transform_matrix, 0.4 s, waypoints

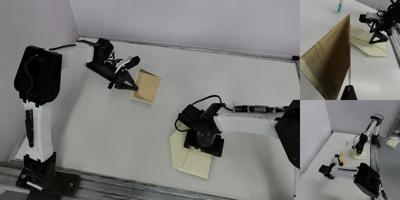R 208 -112 20, 11 -6 -99, 16 99 -4, 82. L 364 168 137, -13 -87 -48, -94 -4 33, 1. Camera -215 9 863, 59 10 -80, 16 -99 0
right matrix: -0.981 0.159 0.111 0.208 0.154 0.986 -0.056 -0.112 -0.118 -0.038 -0.992 0.020; gripper: 0.082
left matrix: 0.303 -0.944 -0.132 0.364 -0.498 -0.039 -0.866 0.168 0.812 0.328 -0.482 0.137; gripper: 0.001

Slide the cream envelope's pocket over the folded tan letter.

right matrix: -0.949 0.291 0.119 0.197 0.289 0.957 -0.033 -0.167 -0.124 0.004 -0.992 0.034; gripper: 0.079
left matrix: 0.552 -0.796 -0.249 0.358 -0.515 -0.090 -0.852 0.115 0.656 0.599 -0.460 0.127; gripper: 0.000
